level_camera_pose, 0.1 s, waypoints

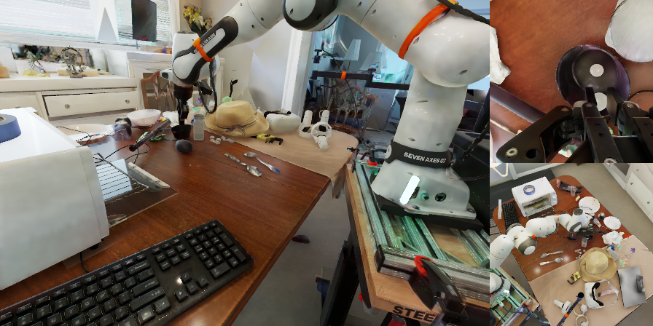R -251 278 993, -14 96 23, 39 27 -88, 18. Camera 356, 3 42 91, 100 -8 0
R437569498486596523539527412018

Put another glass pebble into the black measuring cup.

R437567500489596525541527413000
